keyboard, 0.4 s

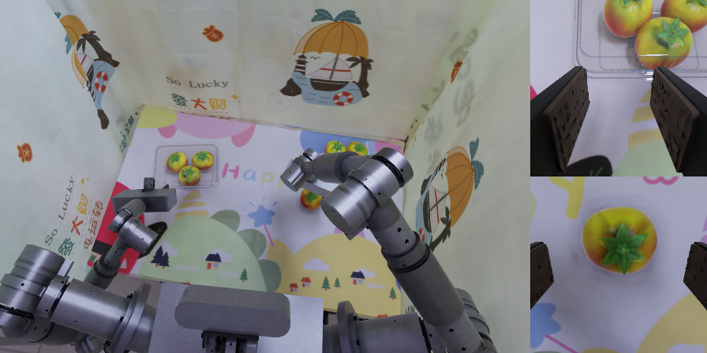R 160 1074 425, 12 99 10, 90 -6 -43, 78. L -308 1046 418, 5 81 59, 100 -7 1, 36. Camera 1180, 1 91 41, 100 -1 0

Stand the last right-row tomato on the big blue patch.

R> d2 f2 s1 L> x1
